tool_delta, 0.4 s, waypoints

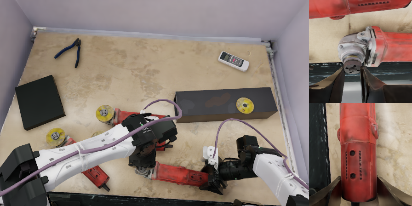R 181 790 70, -82 57 -4, 16 30 94, 51. L -24 729 107, 0 100 0, 100 0 -9, 27. Camera 822, 2 91 41, 100 -2 0

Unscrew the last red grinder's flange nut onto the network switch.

R500500500500500500459 L499498500500499403473
